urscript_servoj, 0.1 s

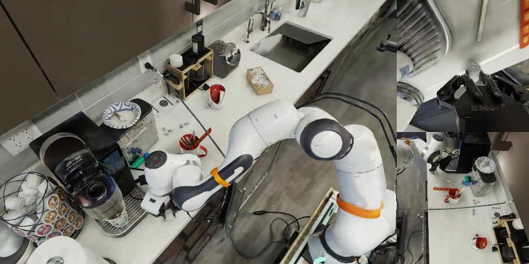R joints -15 40 54 -105 -31 124 -101, 514 359 33, -10 7 -99, -47 -88 -2, 35. Camera 187 525 999, 43 -44 -79, -72 -69 -1
servoj([-0.2533, 0.6969, 0.9410, -1.8335, -0.5437, 2.1704, -1.7597])
rq_move(154)

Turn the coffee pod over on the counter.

servoj([-0.2582, 0.7289, 0.9557, -1.7955, -0.5283, 2.1188, -1.7925])
rq_move(52)
